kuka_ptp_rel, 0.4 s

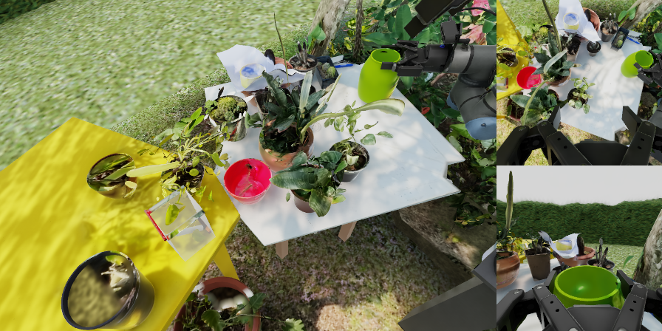R joints -42 -142 -110 72 85 -2, 603 122 160, 74 67 -1, 67 -74 1, 83. L joints -44 -55 -110 -84 71 41, 378 375 426, 47 0 -88, 1 -100 0, 88. Camera 153 822 659, 56 -25 -79, -54 -84 -11

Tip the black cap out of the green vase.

R: PTP_REL {A1 1.39, A2 3.59, A3 -2.52, A4 -1.19, A5 -1.46, A6 -14.05}
R: GRIP(55.2)
